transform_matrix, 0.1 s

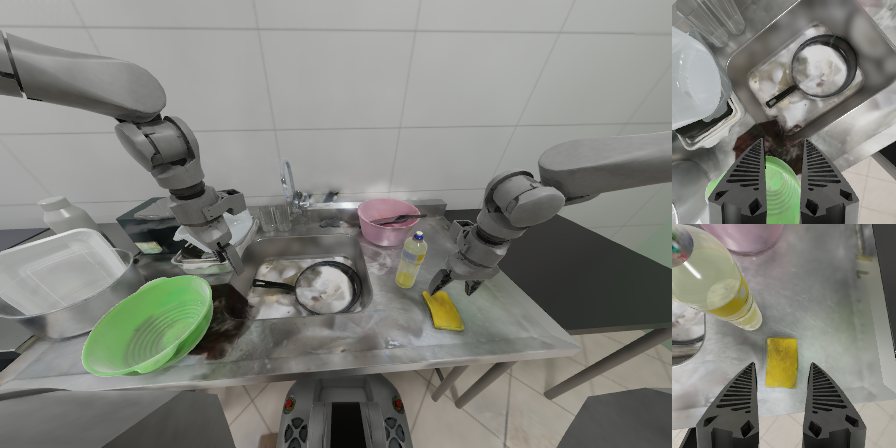R 241 -303 251, 17 -6 -98, -3 -100 5, 94. L 273 328 332, 15 5 -99, -51 -85 -12, 68. Base. Camera -110 25 718, 84 0 -55, 0 -100 -1
right matrix: 0.985 -0.026 0.169 0.241 -0.017 -0.998 -0.055 -0.303 0.170 0.052 -0.984 0.251; gripper: 0.094
left matrix: 0.847 -0.511 0.145 0.273 -0.522 -0.851 0.052 0.328 0.097 -0.120 -0.988 0.332; gripper: 0.068
base: 0.000 0.000 0.000

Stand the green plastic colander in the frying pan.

right matrix: 0.985 -0.026 0.169 0.241 -0.016 -0.998 -0.056 -0.303 0.170 0.052 -0.984 0.251; gripper: 0.095
left matrix: 0.872 -0.480 0.100 0.247 -0.489 -0.865 0.110 0.327 0.034 -0.145 -0.989 0.328; gripper: 0.064
